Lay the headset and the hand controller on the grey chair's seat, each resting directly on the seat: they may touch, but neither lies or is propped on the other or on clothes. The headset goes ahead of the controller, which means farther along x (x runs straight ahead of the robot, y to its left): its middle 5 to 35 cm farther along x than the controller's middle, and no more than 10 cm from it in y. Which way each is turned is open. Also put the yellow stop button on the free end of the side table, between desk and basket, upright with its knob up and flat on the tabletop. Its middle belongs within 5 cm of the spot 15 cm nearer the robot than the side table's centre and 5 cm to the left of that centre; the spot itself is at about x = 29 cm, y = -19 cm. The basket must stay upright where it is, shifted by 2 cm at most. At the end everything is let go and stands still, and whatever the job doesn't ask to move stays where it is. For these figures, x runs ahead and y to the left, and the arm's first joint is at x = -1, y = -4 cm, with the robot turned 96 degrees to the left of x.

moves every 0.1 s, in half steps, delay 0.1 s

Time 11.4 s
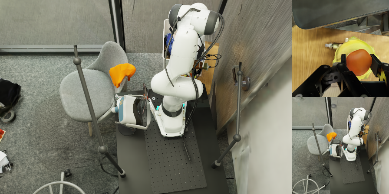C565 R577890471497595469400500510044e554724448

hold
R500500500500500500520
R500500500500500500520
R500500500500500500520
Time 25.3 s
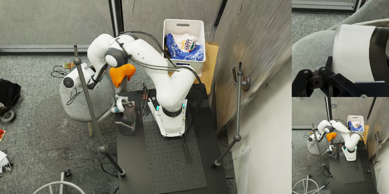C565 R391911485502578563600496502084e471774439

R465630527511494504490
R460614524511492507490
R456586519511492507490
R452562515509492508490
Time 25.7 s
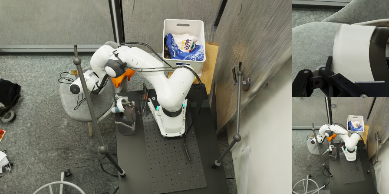C565 R394934489503576565600495501084e470794438

R450536509508492506490
R449516505507492505490
R448504500507492505490
R449498499505490503490
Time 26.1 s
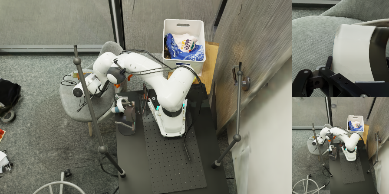C565 R394942491502575566600497500084e470805436

R452496496504490502490
R458500494503490500490
R462500490503490500490
R467500486500490500490
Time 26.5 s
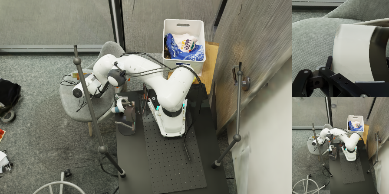C565 R392943493501574568600498500084e471809435

R470498483500490500490
R472498482499490498490e490508477
R472498482499490498490e490508477
R473500481499492498490
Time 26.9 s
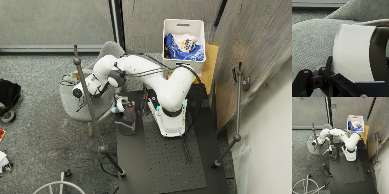C565 R391943493500573568600498501084e471810434

R473500478499492498490
R475500480497494500490
R476500478496494501490
R479500479496496501490
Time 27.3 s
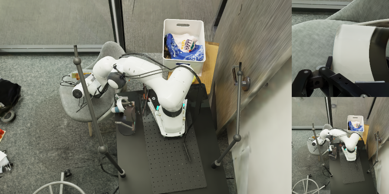C565 R391943493500572569600498502084e470810433

R479500479496496501490
R489500491496496501514
R501500502496496501505
R504500502496496498505
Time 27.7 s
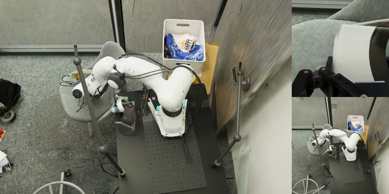C565 R390943493499572569600498503084e470810433

R504500499
R505498496
R503496495
R502494496
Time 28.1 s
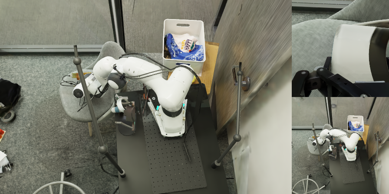C565 R390943494498573568600499504088e470811433

R502494496
R503494497
R503494497
R503492500
R503492500
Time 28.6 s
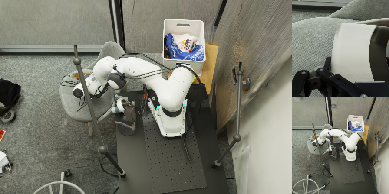C565 R390944493498574568600498505088e470810433

R503492500
R503494497
R503498497
hold
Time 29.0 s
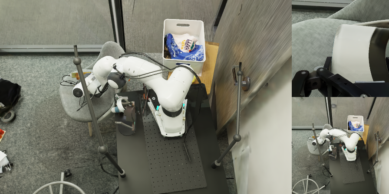C565 R390943493499574568600498505088e470809433

hold
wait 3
R500488500
R502474499
R500440494
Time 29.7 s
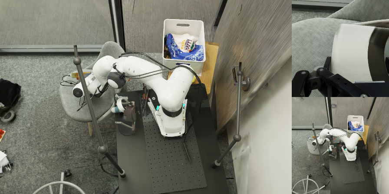C565 R391942493499574567600497505088e470807434

R501410492500502503500
R506384482494514500500
R515366471490526498500
R528348453479546491500
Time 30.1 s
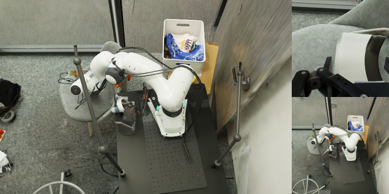C565 R389930492501576565600498501088e468795435

R536334435473560487500
R542326422466566482500
R543322418465568480500
R552332416462570480500
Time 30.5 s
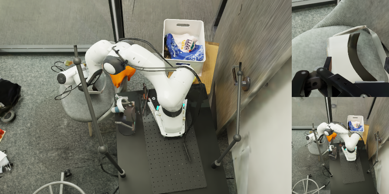C565 R392909484522583551596492472088e469778437

R556344415462570480500
R566362412462570483500
R572376412462572483500
R583390406463574482500e541438526
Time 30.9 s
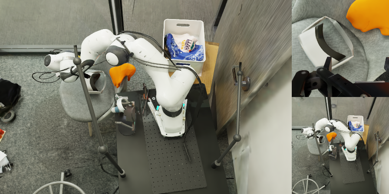C565 R401883469545588517576473440088e474764440

R594398401463576482500e550432531
R608410392466576482492
R619416387467576480492
R633420381466574479491
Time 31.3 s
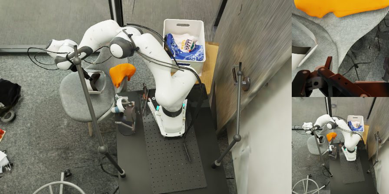C565 R414870454550584480545454423080e482754445

R639422379466574479500
R640434372467572480494
R638448366470570483500
R626474364477560485494
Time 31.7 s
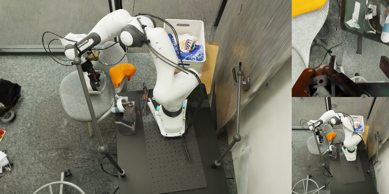C565 R433861435544570444510434425074e496742450

R616494364482552489500
R592512377489538491495
R574522389495528494500
R550530405499516496500
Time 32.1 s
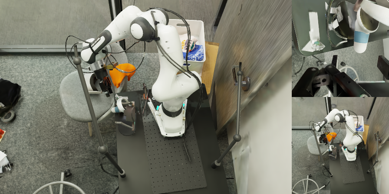C565 R450863416532561427488427433069e506734450

R533536416502510499500
R518536429
R509536437
R497526453
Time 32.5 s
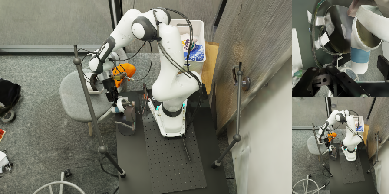C565 R457870405530560426484427434069e508732450

R486518465
R476508478
R471502488
R468500493
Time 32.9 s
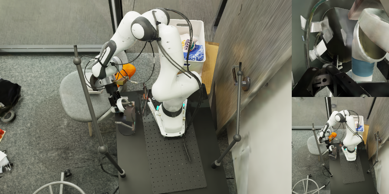C565 R461873401530561427483427433069e507732449

R468498493
R469498495
R475500498
R483502499
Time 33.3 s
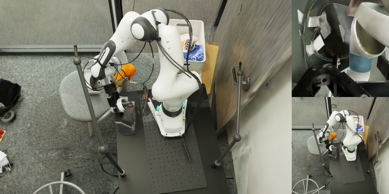C565 R457872400529562427485428433069e506733450

R493502501
hold
R504500502
R505498503
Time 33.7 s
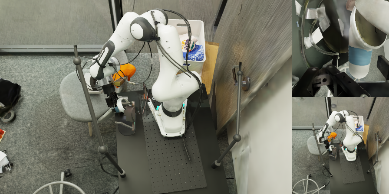C565 R456873399529561426485427434069e506734450

R507498505
R507498505
R507498505
R507498505
R507498505
R507496505
R505496503
R505496503
R504498502
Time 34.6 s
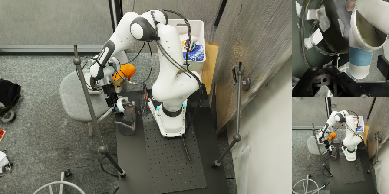C565 R456873400529561426484427434069e506734451

R503498503
hold
hold
hold
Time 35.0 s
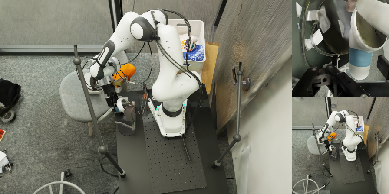C565 R456873400529561426484427434069e506734450

hold
hold
hold
hold
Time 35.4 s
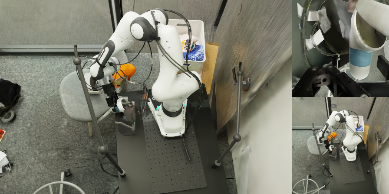C565 R456873400529561426484427433069e506734450

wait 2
R500500497500500500460
R500500497500500500460
R500500497500500500460
R500500497500500500460
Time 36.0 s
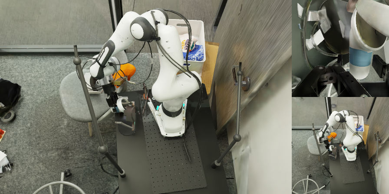C565 R456873400529561426484427433045e506734450

R500500497500500500460
R500500497500500500465
R500500497500500500465
R500500497500500500465
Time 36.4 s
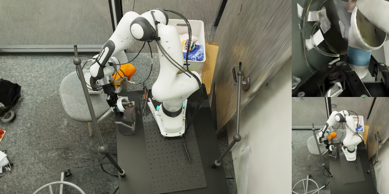C565 R456872400530561426484427433035e506734450

R499490498
R496480498
R477474498
R457470500
R432472500
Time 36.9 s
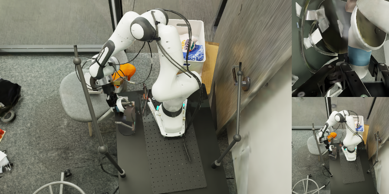C565 R455871400530561427486427433035e505733449

R411476500
R391480501503500500490
R377484500504498502490
R352494511511492507490
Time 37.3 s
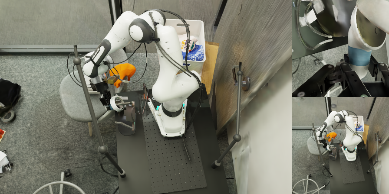C565 R443867401530565430487430430035e501734447

R332504525518488511490
R331540555530480517490
R339572580539474522490
R355602598545470525490
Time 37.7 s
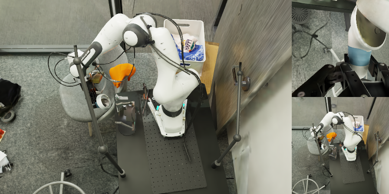C565 R420867407530578445502442419035e492738443

R360620607550470528490
R364634609550470531490
R368642607551470532490
R380654600550472531490
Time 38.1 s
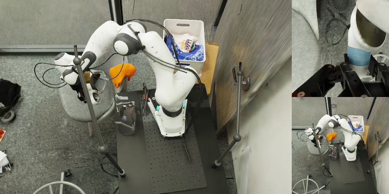C565 R402882423524593474525468409035e481747438

R391666594549472529490
R412684578542476525490
R427698565538478523490
R448710550530482519490
